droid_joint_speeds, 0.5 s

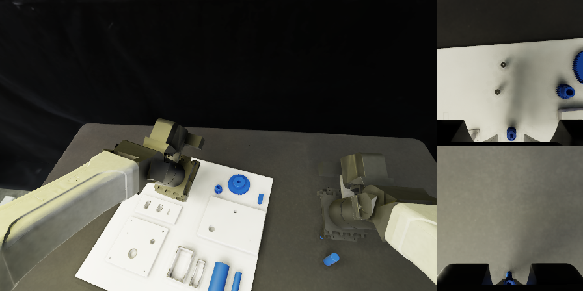R joints 1 109 75 -38 0 1, 380 -244 32, 32 1 -95, 0 -100 -1, 10. L joints -17 121 93 -37 0 0, 446 117 39, 41 -12 -90, -28 -96 0, 34. Camera 198 -25 569, 62 9 -78, 10 -99 -3

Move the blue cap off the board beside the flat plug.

[0.00, 0.00, -0.01, 0.01, 0.00, 0.00, 1.00, 0.01, 0.00, -0.01, 0.02, 0.01, 0.00, 0.54]
